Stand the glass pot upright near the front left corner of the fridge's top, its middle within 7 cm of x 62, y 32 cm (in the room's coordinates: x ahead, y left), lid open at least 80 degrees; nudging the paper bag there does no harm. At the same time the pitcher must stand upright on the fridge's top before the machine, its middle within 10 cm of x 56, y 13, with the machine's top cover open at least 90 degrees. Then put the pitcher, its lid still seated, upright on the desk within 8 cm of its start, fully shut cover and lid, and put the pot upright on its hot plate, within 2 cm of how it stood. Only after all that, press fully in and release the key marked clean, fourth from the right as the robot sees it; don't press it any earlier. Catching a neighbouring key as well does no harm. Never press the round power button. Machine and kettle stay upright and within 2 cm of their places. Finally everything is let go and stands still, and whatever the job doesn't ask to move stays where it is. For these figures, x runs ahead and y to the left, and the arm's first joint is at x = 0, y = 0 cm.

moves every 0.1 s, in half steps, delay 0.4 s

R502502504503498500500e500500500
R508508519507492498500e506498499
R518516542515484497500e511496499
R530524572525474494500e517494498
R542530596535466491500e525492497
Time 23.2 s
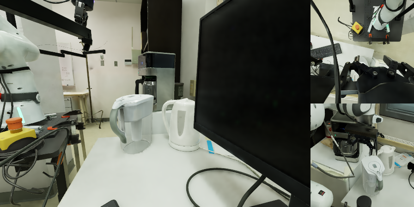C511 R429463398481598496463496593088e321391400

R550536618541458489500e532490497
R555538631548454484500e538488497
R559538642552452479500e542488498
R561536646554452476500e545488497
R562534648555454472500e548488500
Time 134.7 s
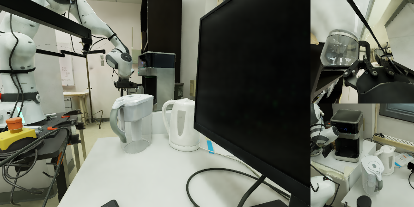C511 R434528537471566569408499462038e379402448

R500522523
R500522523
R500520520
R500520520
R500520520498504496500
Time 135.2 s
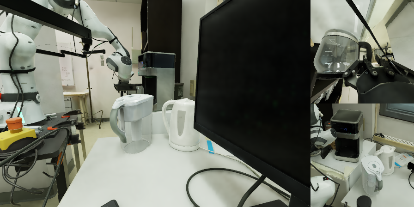C511 R433531540471566569408499462038e380404451

R500520520498504496500
R500516516498504496500
R502514514500506497500
R504510511500506497500
R505508509
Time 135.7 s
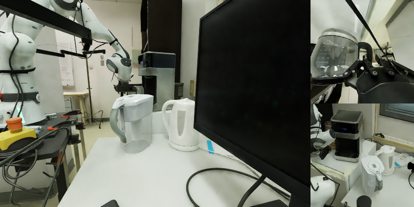C511 R432533542471566569408499462038e381406453

R504508508
R504508508
R502508507
R502506504
R503504500
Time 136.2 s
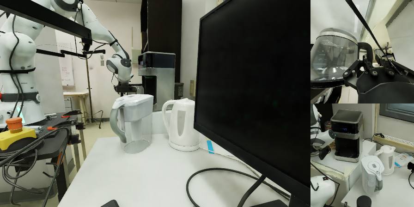C511 R432534543471566569407499462038e381406454

R504500498
R505498497
R504498498
hold
hold
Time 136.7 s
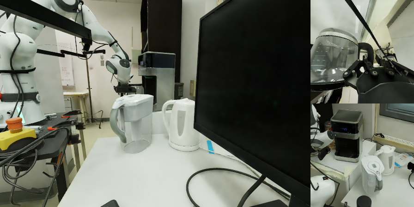C511 R432535544473567569407500464038e380407455

R497498500
R497498500
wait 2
R497498500500498500462
R497498500500498500462
R498498499500498500466
R498500499500500500475
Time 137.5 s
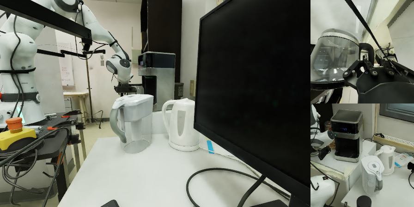C511 R433535544474567569407500464038e380407455

R498500499500500500480
R498500499500500500480
R498500499500500500480
hold
hold
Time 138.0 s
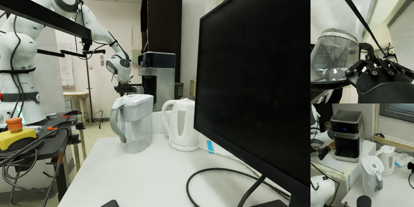C511 R432535544473567569407500464020e380406455

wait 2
R498490499
R498480499
R495464491
R491448483500502500490
R481436460500508500490
R473424441502516501490
R465424422502520501490
R458426411502524501490
R459434420503524500490
R457438418503524500490
R458440417504524498490
R463444423505522497490
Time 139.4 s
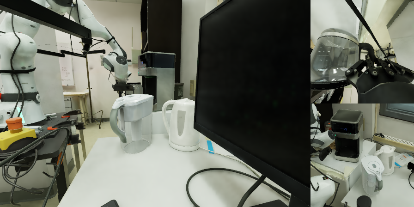C511 R430531536476568569405500468020e377401449

R471446417506524495490
R479446410506526495490
R485450425506522495490
R500452422506524495490
R513456419508526493490
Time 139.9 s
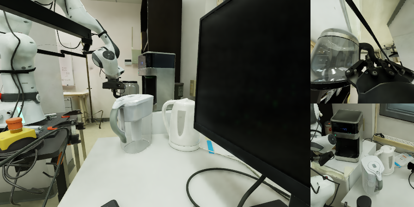C511 R423527521485569571402497481020e370393437

R519458431508524493490
R527462433508524493490
R530464439508522493490
R533466445506520492490
R530466452506518492490
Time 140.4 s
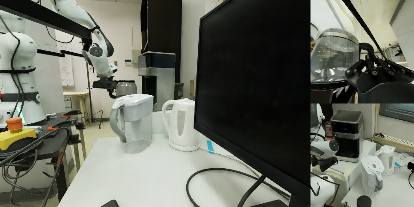C511 R421525505496569572400497497020e364389425

R528466461506516492490
R526466467506514492490
R524466473505512494490
R524466476505510494490
R523466477506510492490
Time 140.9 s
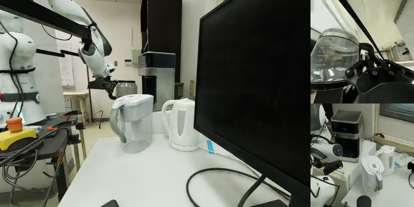C511 R425525495503569573400497508020e363387419

R523468477506510492490
R523468477505510491490
R522468482503510492490
R520466488503508492490
R518466494506506492490
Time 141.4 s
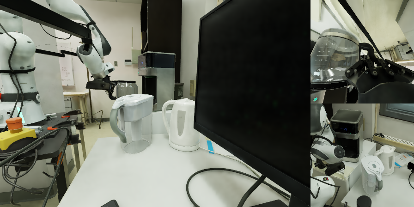C511 R426525491506569573401497512020e362387417

R516466495506506492490
R516468495506504492490
R516468495506504492490
R514470495505504494490
R508476496504502495490
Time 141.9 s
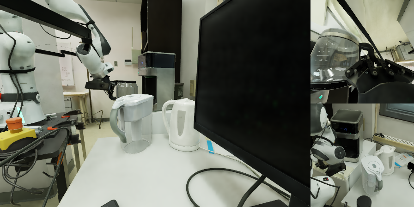C511 R427525489508569572401497514020e361387416

R501486498
R497496500
R496504502
R498508503
R500508503
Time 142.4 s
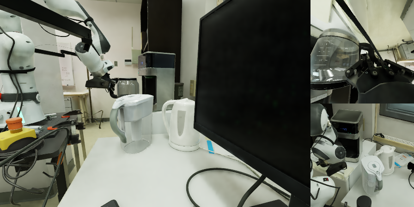C511 R429521489512567574401500516020e360387413

R500508503
R502506504
R503506502
R503506502
R504506501
R506504502
R506502502
R505500504
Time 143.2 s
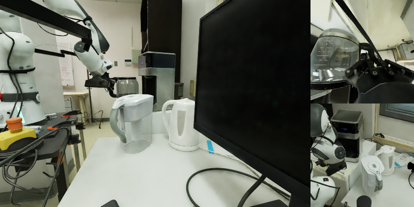C511 R428521489512566574401500516020e359386412

R503498502
hold
hold
hold
hold
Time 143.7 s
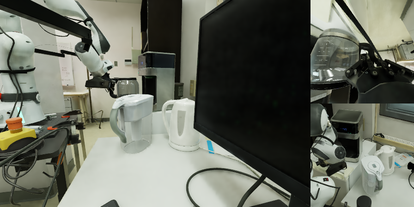C511 R429522489512567573401500516020e360386413

R507498498500502500490
R518498496
R536500496500506500490
R553500491500508500490
R569504490500510503490
R577504489500510503490
R582506496500510503490
R583508501502510504490
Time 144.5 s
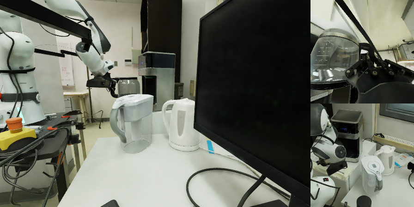C511 R432521489514567573401501517020e361387414

R581508510502508504490
R582510516502508504490
R581508523502506504490
R582506526502506504490
R577506528
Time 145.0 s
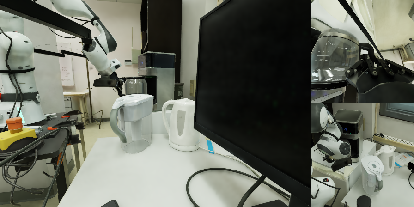C511 R446521488519567572403502524020e366388420

R572506528
R552506521
R546506519
R542504515
R539502515
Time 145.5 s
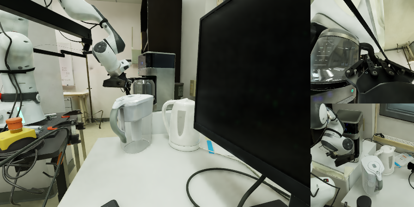C511 R459522492521567571404501527020e372391427

R531500512
R528502509
R524502508
R524504508
R522504507
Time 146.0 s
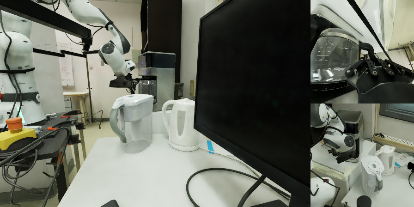C511 R465522495521567571404501527020e376393432

R519506508
R516510505
R510510503
R506508502
R503504500
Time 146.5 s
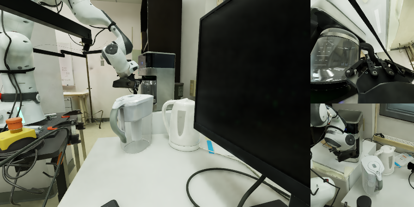C511 R470523497521567571404501528020e378395434

hold
hold
hold
hold
hold
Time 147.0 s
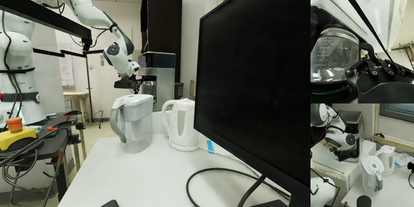C511 R471524497521567571404501527020e380396436

hold
hold
hold
R500504500500500500518
R500504500500500500518
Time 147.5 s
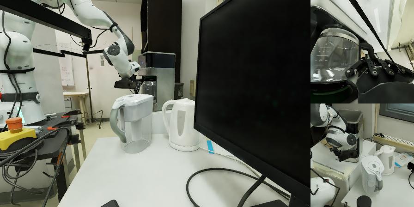C511 R471523497520567572404500527020e380396436

R500504500500500500518
R497506498498500499510
R494510498
R492510497
R494510498
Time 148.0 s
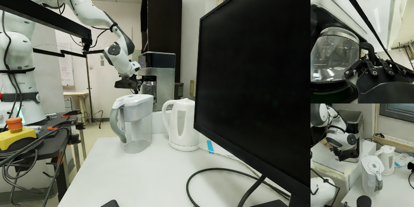C511 R472523498520566572404500527036e380396436

R494506498
R496504499
R496502499
hold
hold
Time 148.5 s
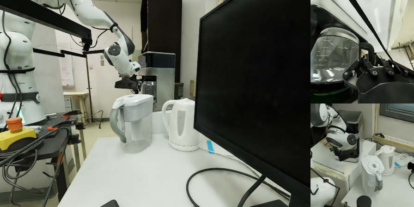C511 R471524497520567572404500527038e380396436

R495492494
R494484488
R493470474
R490456461
R483440446
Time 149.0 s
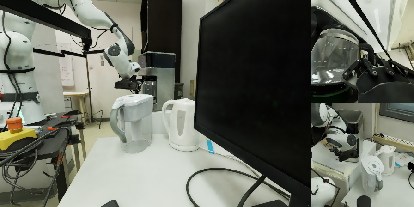C511 R471524497520567572404500527038e380396436

R479428436
R475416428502504504500
R472410422502506504500
R475410425502516504500
R476414430501524506500
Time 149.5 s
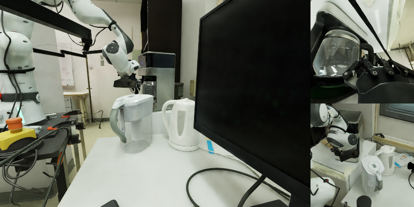C511 R471521493521567571404502526038e378394432

R482422442501536506500
R486430453499544507500
R491436463499548507500
R494438472501552506500
R499434479501548506500
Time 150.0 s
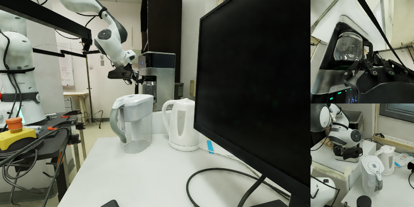C511 R469509480526568569406502534038e368389419

R502430481501544506500
R510418487502532504500
R515406491502524501500
R516404495504514501500
R515406494504510501500
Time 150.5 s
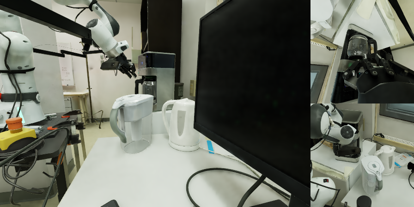C511 R470499473543570556420501560038e358386410

R507434491504506501500
R500460490503504502500
R493484492
R494494495
R494496498
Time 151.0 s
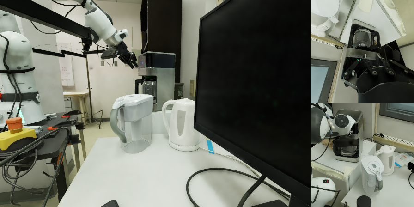C511 R474484473549571551427502568038e352386405

R494494498
R496494499
R496494499
R497496500
hold
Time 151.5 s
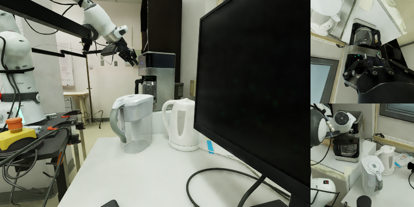C511 R474481472550571550428501569038e350386404

hold
hold
hold
hold
R506508502500500500462
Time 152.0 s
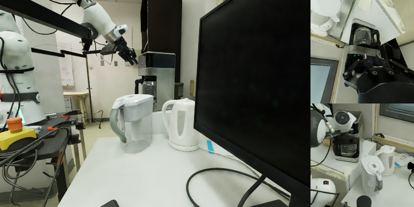C511 R473480472549571551428500569038e349386403

R510516503500500500462
R518530506500502500465
R524542511498500499474
R533546513497500498484
R542544515495500496493
R541532512495500496500
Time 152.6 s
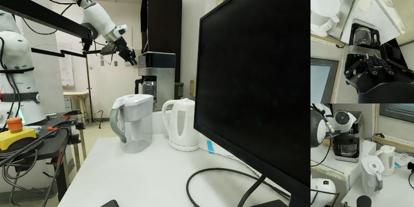C511 R473481472549571551428498570016e350386404

R543522513497500495500
R543514513497500495500
R536508513497500495500
R534508511
R533506513
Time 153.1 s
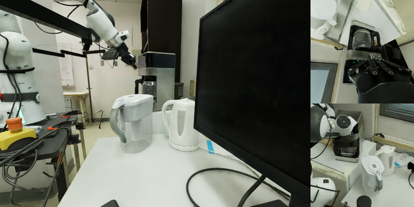C511 R475488473548571552428497570000e355386407

R533506513
R535506514
R533506513
R533506513
R527506511
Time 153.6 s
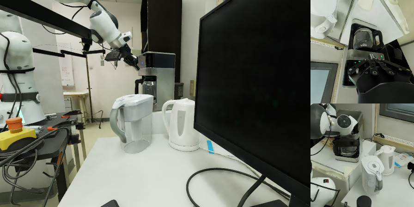C511 R478488474548571551429498570000e358386411

R523506510
R519504508
R517504508
R515504507
R515504507
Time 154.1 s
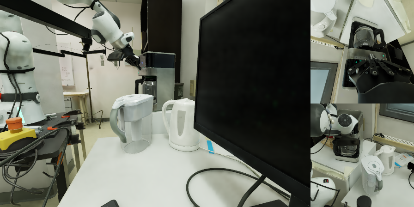C511 R481488476548571551429498570000e360386412

R513504505
R512504504
R510502503
R510500503
R510498503
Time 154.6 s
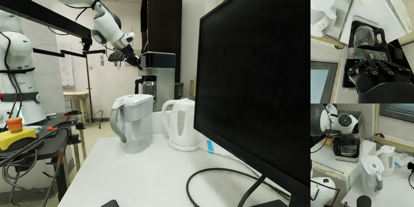C511 R482489476549571551428499570000e360387413

R510498503
R510498503
R510498503
R510498503
R510498503
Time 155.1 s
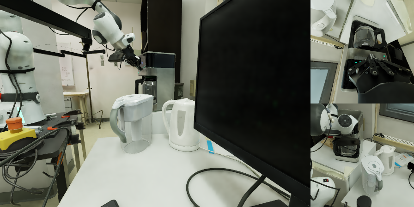C511 R482489476549571551428499569000e361387413

R510498503
R510498503
R500498497
R489498491
R474498485
R463498479
R454498474
R453496476
R450494476
R452492477
R450492479
R450494479
R450494479
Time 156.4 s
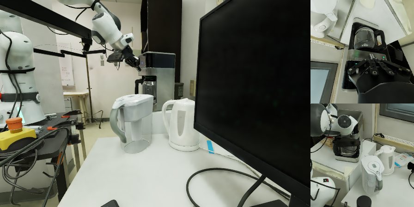C511 R480490475549571550428500570000e360387412

R450494479
R454494481
R460492484
R464492487
R469494488
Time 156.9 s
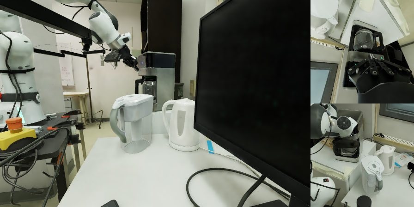C511 R477490473549571551428500570000e358386410

R470494489
R470496489
R473494492
R481494492
R489494494
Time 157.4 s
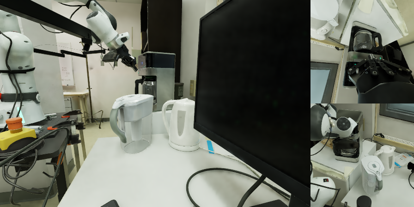C511 R475489472549571551429499570000e356386407

R498498496
R502500497
R507504498
R507504498
R507504498
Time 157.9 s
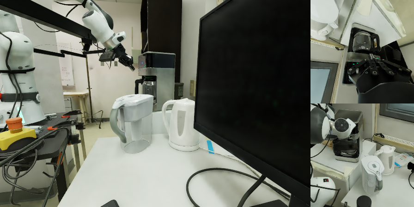C511 R471488471550570551428500570000e353386404

R506506499
R504506501
R505506504
R505504504
R505502504
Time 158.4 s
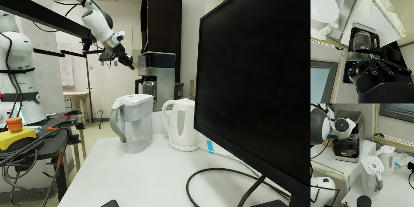C511 R471488471550570551428501569000e353386404

R505498504
R505496504
R505496504
R503498502
hold
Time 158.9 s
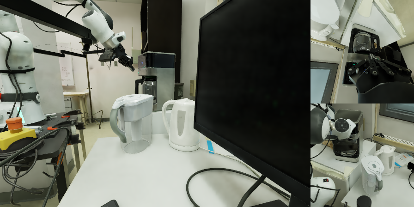C511 R471489470549571550428500570000e353386404

hold
R488500496502500501540
R479500491502500501540
R468500485500500500540
R460500484500498500540
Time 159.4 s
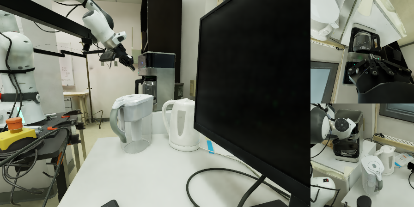C511 R472489471550571550428500570000e353386405

R460496484501498498540
R461492482501500498540
R464490482501500498532
R464492482500500497523
R464494482500500497515
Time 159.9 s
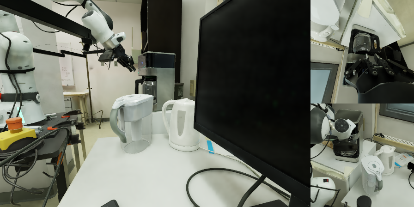C511 R470490470549571550429500570033e353386404

R464494482500500497506
R465494483
R471494485
R477494487
R483496489
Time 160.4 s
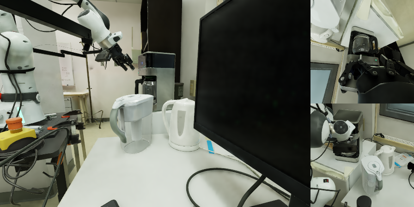C511 R466490468549571551429499570070e350386401

R485496490
R485496490
R485498490
R486496492
R491496495
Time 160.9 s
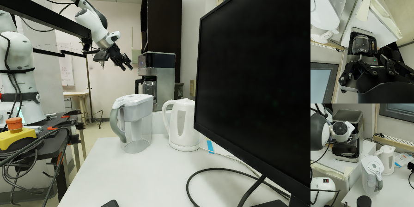C511 R464489468549571551429499570070e348387399

R493496499
hold
hold
R503502502
R503504502
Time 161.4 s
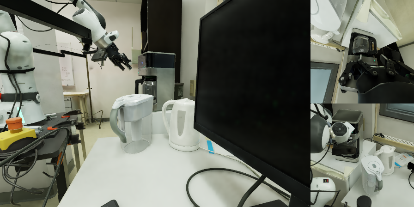C511 R463489466550571551429500570070e346387397

R503504502
R503504502
R503504502
R503504502
R504504501
R504502501
R506502499
R506500499
R504498501
